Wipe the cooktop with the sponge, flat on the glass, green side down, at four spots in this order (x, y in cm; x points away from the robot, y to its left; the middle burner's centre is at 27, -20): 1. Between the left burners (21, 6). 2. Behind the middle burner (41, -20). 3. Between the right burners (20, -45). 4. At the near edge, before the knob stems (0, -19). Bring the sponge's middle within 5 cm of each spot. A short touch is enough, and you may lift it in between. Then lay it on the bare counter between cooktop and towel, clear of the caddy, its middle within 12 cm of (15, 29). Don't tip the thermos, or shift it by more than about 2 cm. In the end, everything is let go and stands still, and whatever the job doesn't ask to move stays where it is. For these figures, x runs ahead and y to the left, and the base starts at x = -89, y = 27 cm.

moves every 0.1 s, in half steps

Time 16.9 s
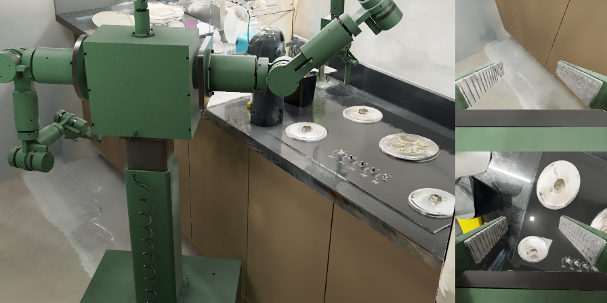C528 R585684723504600506579500439087e590590645 L351789822508565575600498491086e331735681 E500528

R408478560492498505500
R414482558492498505500
R412488558494500503500
R408492558496500502500
R403500555
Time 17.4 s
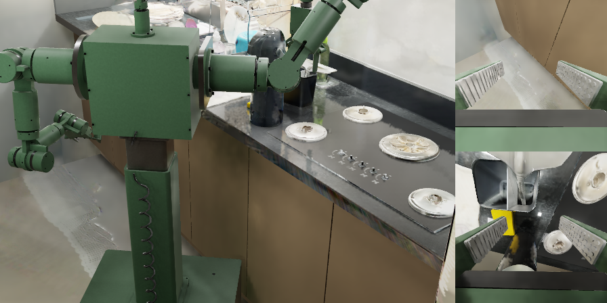C528 R560680739500600501580501440087e576581667 L351789822508565575600498491086e331735681 E500528

R401508553496498500500
R408526544
R414542540
R428560524
R441574510500502500500
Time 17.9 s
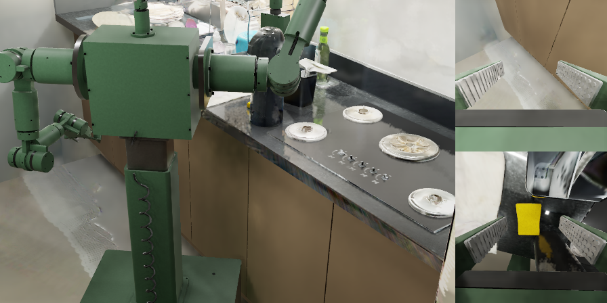C528 R537691750500600500580500440087e562579684 L351789822508565575600498491086e330735681 E500528

R461582494
R476584484
R489566489e497510526
R497548494e501510524
R500524496
